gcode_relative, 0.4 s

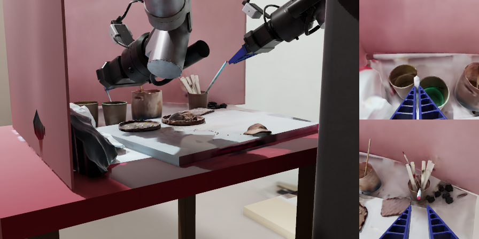R 420 -159 163, 85 23 -47, 26 -97 0, 25. L 491 202 110, 94 -3 -33, -2 -100 1, 6. Camera -396 696 215, 76 -62 -18, -63 -78 0

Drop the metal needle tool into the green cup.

T1 G91 G1 X0.0 Y0.0 Z0.0 A0.0 B0.0 C0.0 S24.0
T2 G91 G1 X24.2 Y-25.3 Z-5.3 A0.2 B-1.9 C-1.5 S0.0
